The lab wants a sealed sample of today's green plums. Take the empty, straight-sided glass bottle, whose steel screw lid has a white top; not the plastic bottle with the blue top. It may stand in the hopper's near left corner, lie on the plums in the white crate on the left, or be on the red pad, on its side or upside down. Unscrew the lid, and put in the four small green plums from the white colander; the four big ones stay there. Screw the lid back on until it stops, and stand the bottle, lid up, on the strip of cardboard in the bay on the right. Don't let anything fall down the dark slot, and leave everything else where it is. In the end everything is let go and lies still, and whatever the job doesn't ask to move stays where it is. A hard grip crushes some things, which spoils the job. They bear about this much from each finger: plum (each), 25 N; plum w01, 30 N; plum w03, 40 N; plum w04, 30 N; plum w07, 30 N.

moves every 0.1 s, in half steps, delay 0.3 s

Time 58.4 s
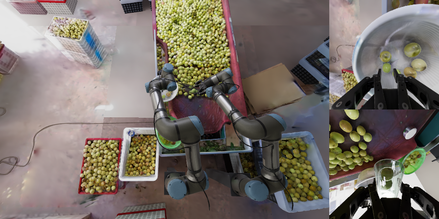C573 R565800380421554470515471406062 L494817389478597486597523509041

L486560493
L481576489
L485550489
L496516496
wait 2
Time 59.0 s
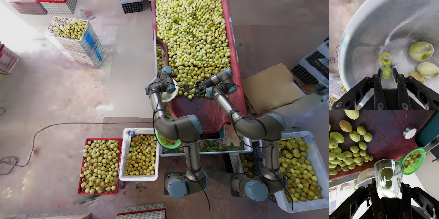C573 R565800380421554470515471406062 L492826387478597486597523509041

hold
L498500500500500500493
L498500500500500500493
L498500500500500500493
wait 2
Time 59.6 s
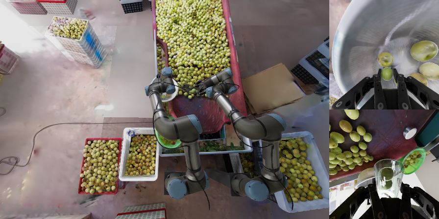C573 R565800380421554470515471406062 L492827387478597486597523509037

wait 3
L500500500500500500505
L500500500500500500505
L500500500500500500505
hold
hold
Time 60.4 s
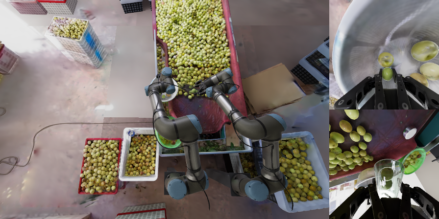C573 R565800380421554470515471406062 L492827387478597486597523509036

hold
L500500500500500500494
L500500500500500500494
L500500500500500500494
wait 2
